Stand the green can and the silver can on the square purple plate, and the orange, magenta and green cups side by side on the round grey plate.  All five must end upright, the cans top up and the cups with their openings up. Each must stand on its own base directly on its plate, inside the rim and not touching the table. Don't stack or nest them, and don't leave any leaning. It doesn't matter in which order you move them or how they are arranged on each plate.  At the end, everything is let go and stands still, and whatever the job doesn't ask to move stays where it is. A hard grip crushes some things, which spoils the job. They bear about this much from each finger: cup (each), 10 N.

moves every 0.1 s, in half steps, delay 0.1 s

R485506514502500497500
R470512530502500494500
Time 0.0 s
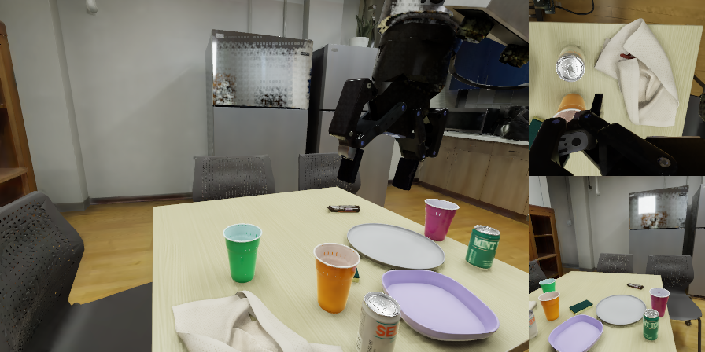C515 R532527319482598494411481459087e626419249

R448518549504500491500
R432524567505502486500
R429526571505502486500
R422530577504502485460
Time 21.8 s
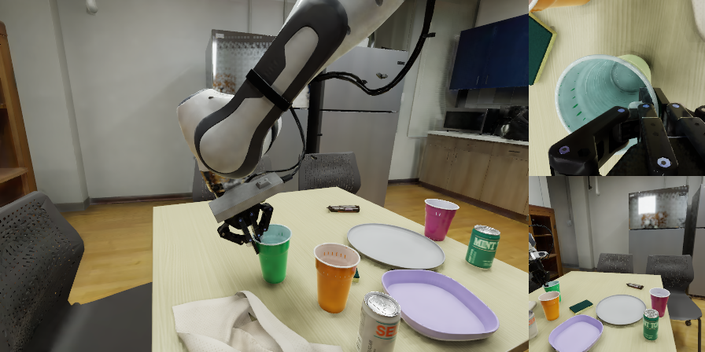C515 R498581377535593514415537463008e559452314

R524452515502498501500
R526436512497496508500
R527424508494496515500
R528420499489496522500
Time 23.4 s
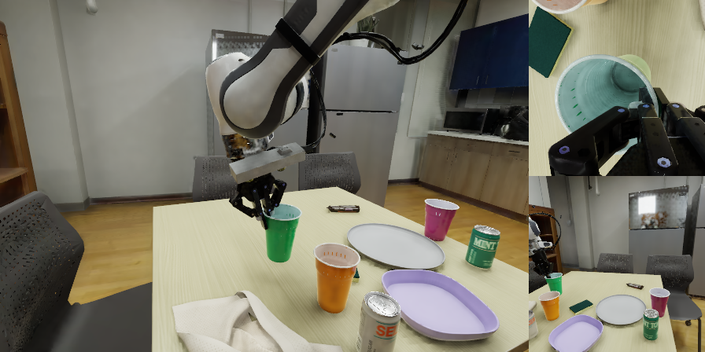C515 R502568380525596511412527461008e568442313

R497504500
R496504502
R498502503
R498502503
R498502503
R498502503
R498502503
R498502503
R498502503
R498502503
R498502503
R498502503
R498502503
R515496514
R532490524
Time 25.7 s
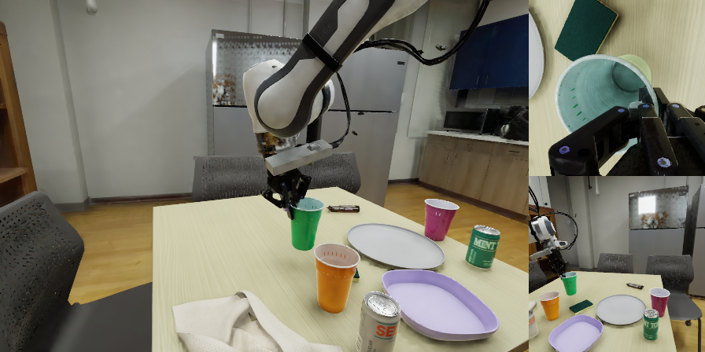C515 R520568395526596510412527462008e574441317

R594486535
R592488534
R592488534
R592490534497496500500
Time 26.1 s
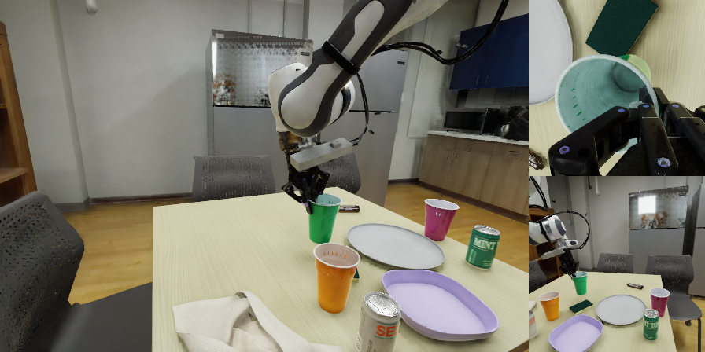C515 R533568403526596509412527462008e579440319

R592490534
R589490535
R588492536
R586494535
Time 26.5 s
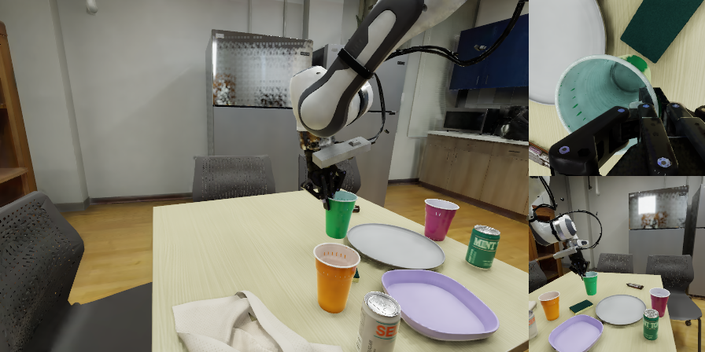C515 R546568411526596509412527462008e583440321

R586496535496496502500
R585500537496496502500
R584502541
R582506544
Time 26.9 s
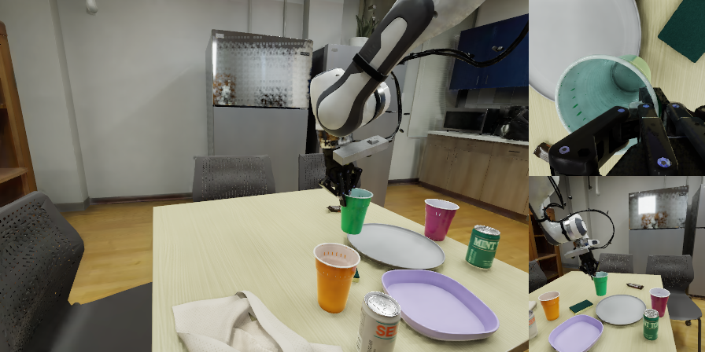C515 R559567418526596508412527462008e587440324

R579508547
R577514551
R575518554
R569520552
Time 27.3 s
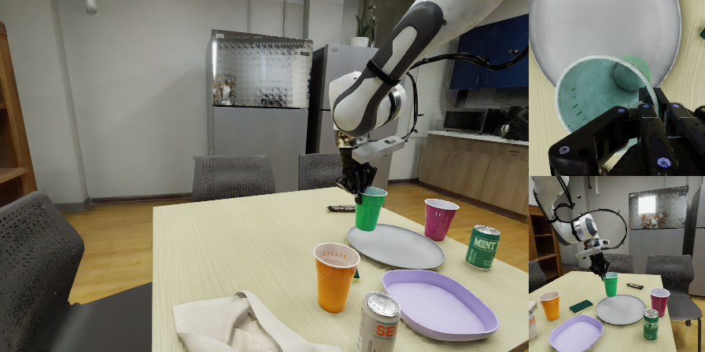C515 R572568425526596508412527461008e591441326

R552518541
R534526531
R522532521497496500500
R515534516
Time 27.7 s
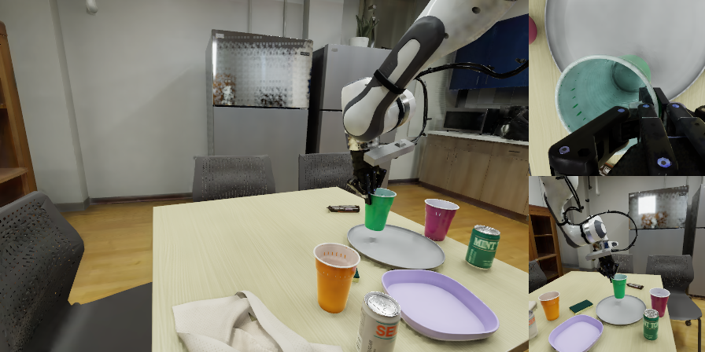C515 R580571431526596507412526461008e593444330

R514534515
R512528514
R512524514
R509518512
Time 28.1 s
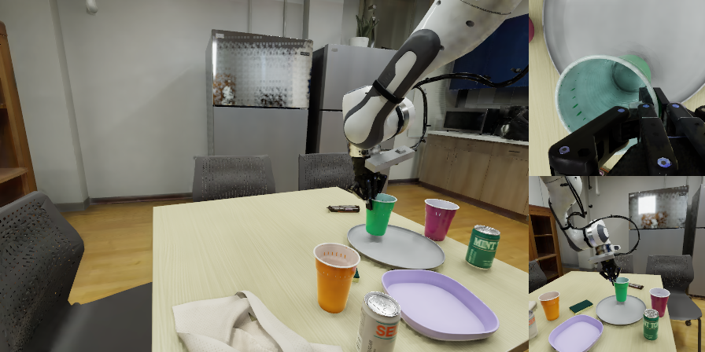C515 R582576432526596506412526461008e593447333

R506516509
R504518508
R504518505
R502512504
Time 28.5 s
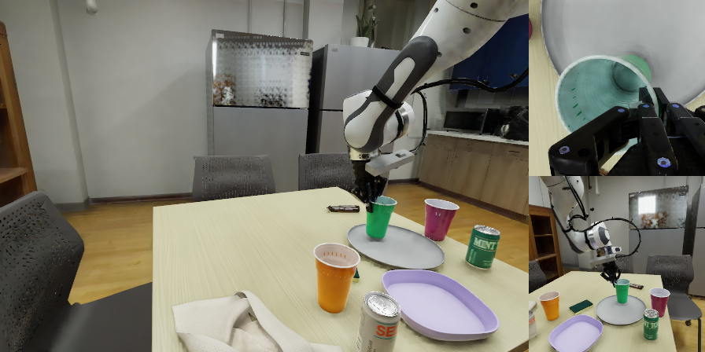C515 R583578433526596506412526461008e593449334

R502508504
R502502504
R502500504
R503500502
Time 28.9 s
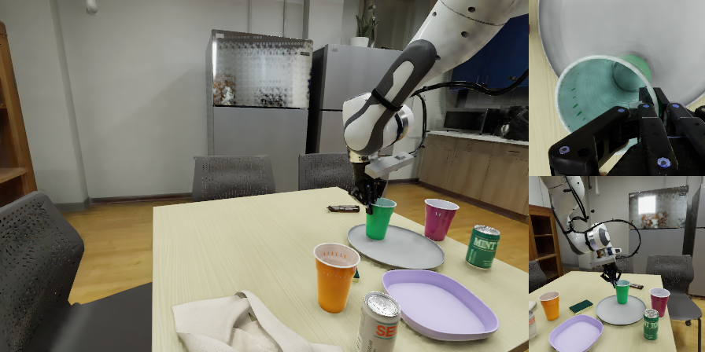C515 R583579433526596506412526461008e593449334

hold
hold
hold
hold
hold
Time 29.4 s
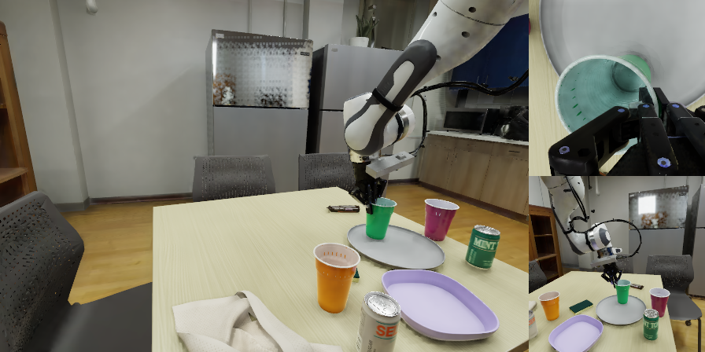C515 R583579433525596507412526460008e593449335

R498502499500500500536
R498502499500500500536
R498502499500500500533
R498500499500500500524
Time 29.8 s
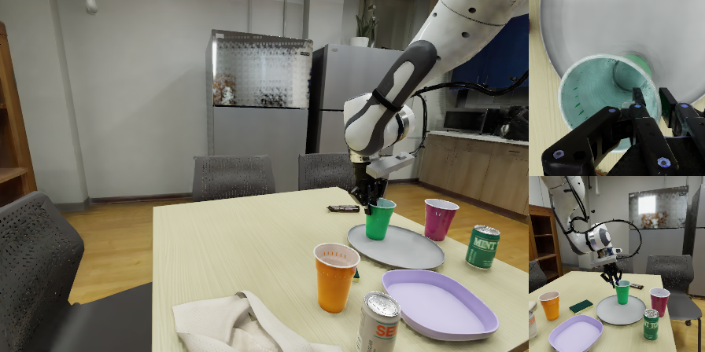C515 R583580433525597507412526460025e593450335

R498500499500500500515
R498500499500500500507
hold
hold
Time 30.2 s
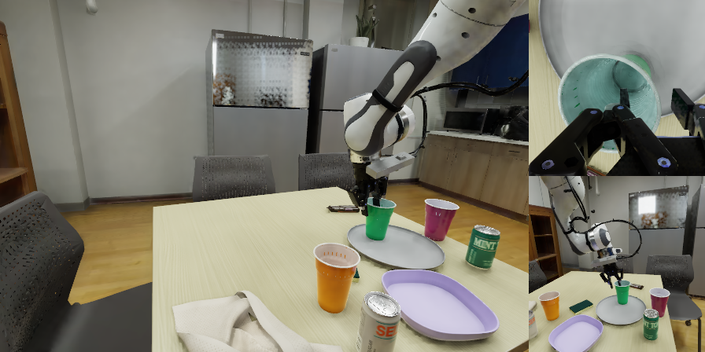C515 R583580434525597507412526460044e593449334

R492476497
R488454496
R488414493500502503500
R488380489498504506500
R522384487494506511500
R555404487492508514500
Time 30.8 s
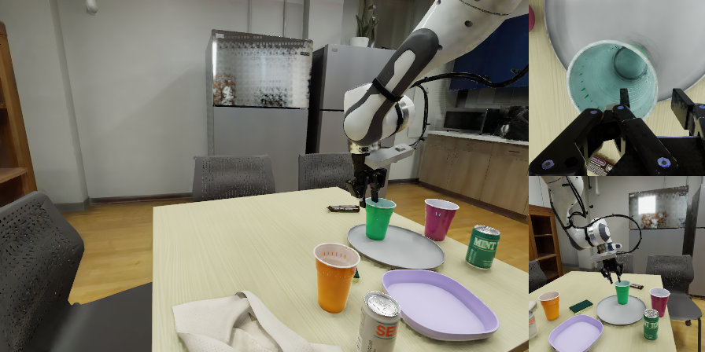C515 R581571435523597508411524461044e594446333

R584430485491508516500
R574462481492506511500
R574476481492506511500
R572480481490506513500
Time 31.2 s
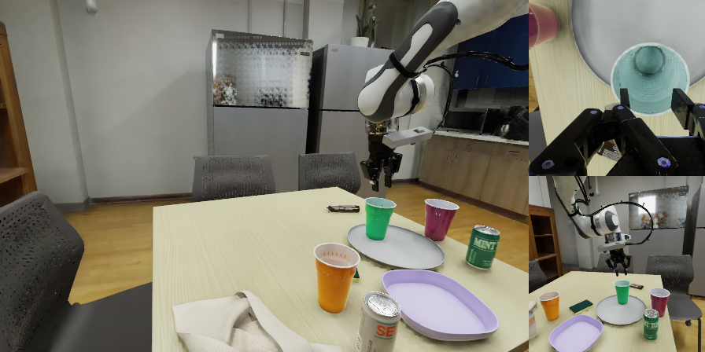C515 R592561437516598506408518464044e600441330

R576478485490508517500
R562478484492506514500
R567476488492506514500
R567476491492506514500
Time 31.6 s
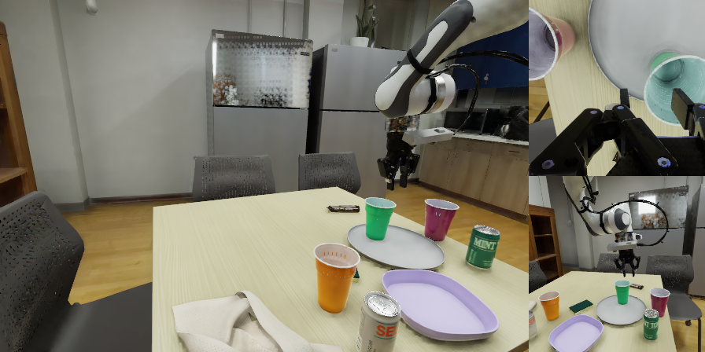C515 R603561438510599504406510467044e606441330

R575476494491508518500
R560476493492506514500
R565478497492506514500
R567482501492506517500
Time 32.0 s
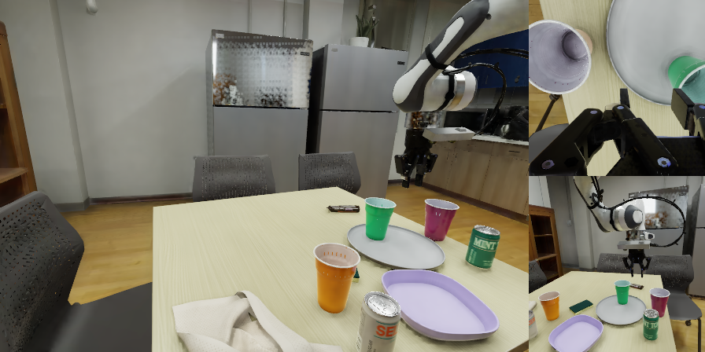C515 R615559438503600502404503471044e612441330

R573484503491506518500
R559488505494506515500
R564494508494506515500
R566496509492506517500
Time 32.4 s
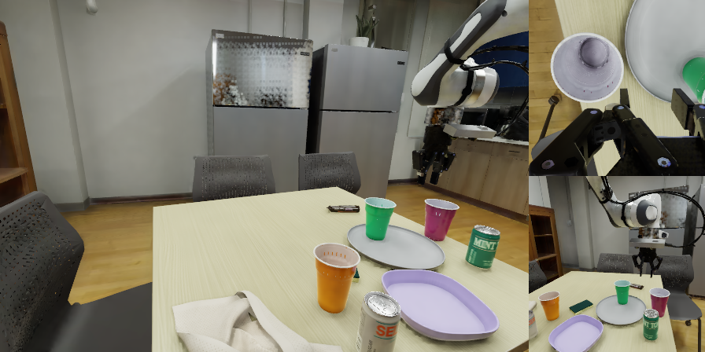C515 R627557439495600500403496474044e618442330

R574498511491506518500
R559498512492504514500
R565500514492506517500
R562500514492506517500
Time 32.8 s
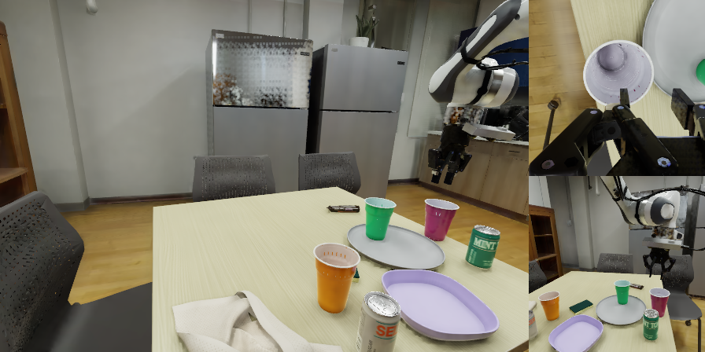C515 R638556440489599499403489478044e624445332

R562500514492506517500
R562500514492506517500
R548508513494504515500
R533514512495504514500
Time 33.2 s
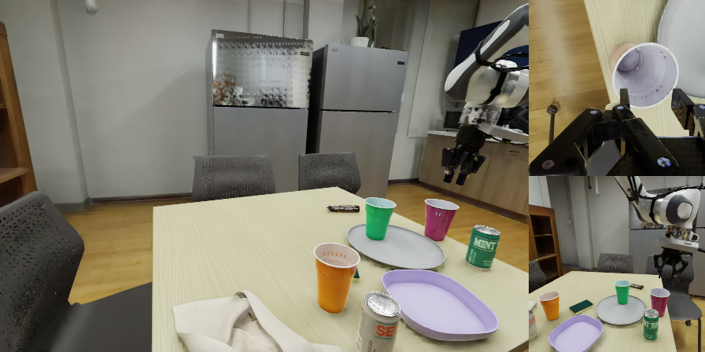C515 R648557441482598497403482482044e629449335

R522518511494502511500
R514518508496502509500
R511514506497500508500
R510510503497500508500
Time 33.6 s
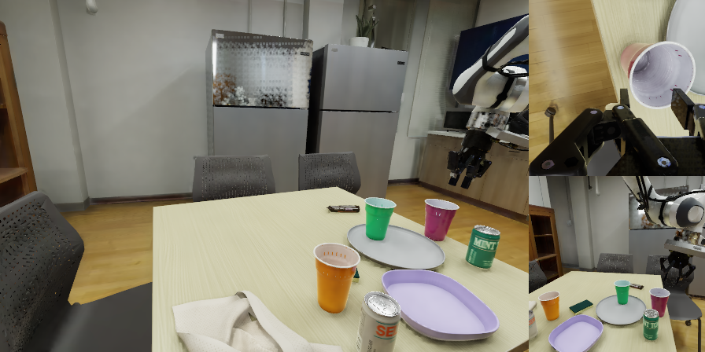C515 R653560443478597497404478483044e633454337

R512508501495500506500
R512506501495502506500
R509504502495502506500
R504502501495502506500
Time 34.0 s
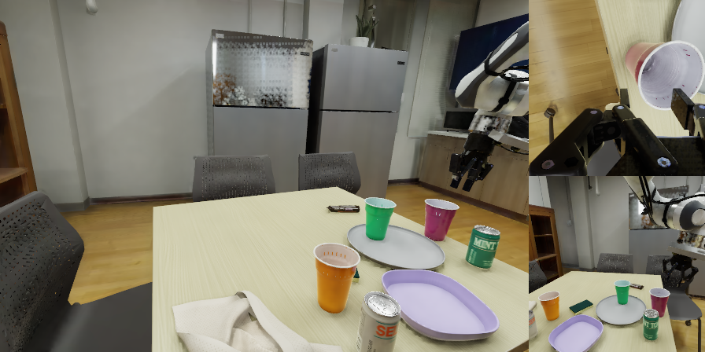C515 R655562443476597497404476484044e634457338

R501500498495500506500
R497496498496500505500
R497496498
R495494496
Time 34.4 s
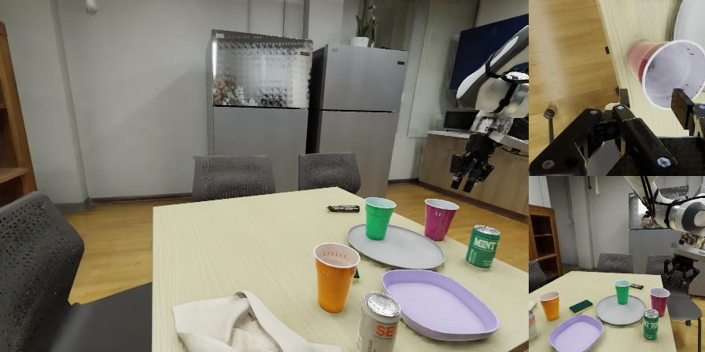C515 R655563444475597497404475485044e635458338

R496494495
R498496496
hold
hold
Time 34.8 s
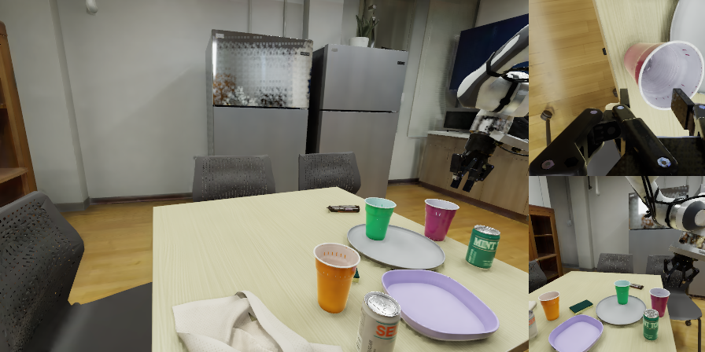C515 R655562443474596496405474485044e635458338

hold
hold
hold
hold
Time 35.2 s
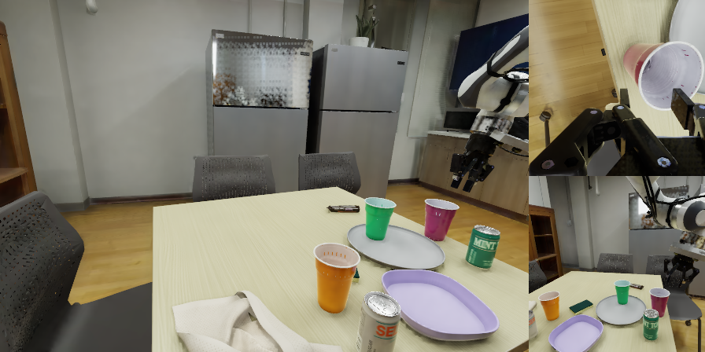C515 R655562443473596496405473485044e636459339

hold
R497518498
R492536497
R487560498
R484576498
R483578500
R483574500
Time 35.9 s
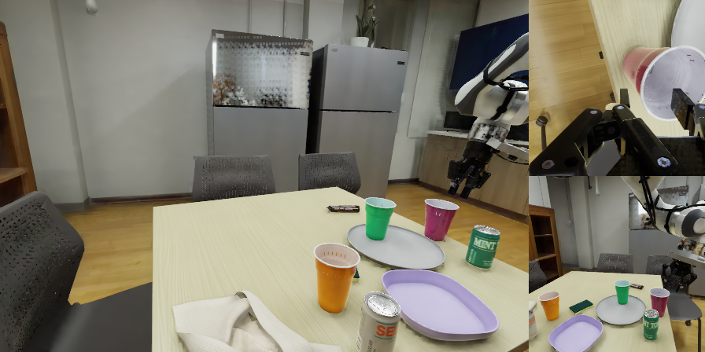C515 R653569442472596494405472485044e636462340

R484560501
R487548500
R489534502504500495463
R492526501504500495464
